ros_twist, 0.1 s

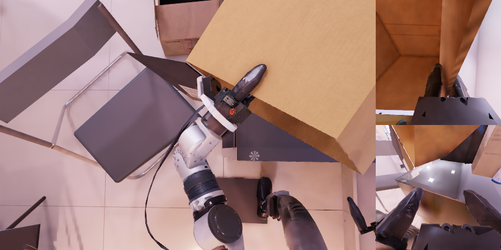R 196 -225 101, 90 36 -25, 38 -93 0, 79. L 435 100 366, 70 -66 28, 21 57 80, 4. Camera 299 208 846, 9 4 -100, 3 -100 -3

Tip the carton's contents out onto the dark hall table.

right_twist: {linear: {x: 0.000, y: 0.000, z: 0.000}, angular: {x: 0.00, y: 0.00, z: 0.00}}
right_gripper: {position: 0.079}
left_twist: {linear: {x: -0.027, y: -0.075, z: 0.001}, angular: {x: -0.11, y: -0.07, z: -0.17}}
left_gripper: {position: 0.000}
